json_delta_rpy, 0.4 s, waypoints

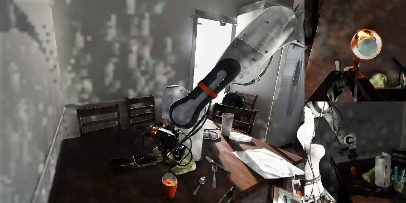R 493 49 182, -1 0 -100, 100 -9 -1, 53. Camera 200 573 604, 59 -77 -23, -79 -61 1

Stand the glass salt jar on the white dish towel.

{"arm": {"position": {"x": -1.4, "y": 5.6, "z": -26.1}, "rotation": {"roll": 0.5, "pitch": -0.4, "yaw": -9.5}, "grip": 0.72}}
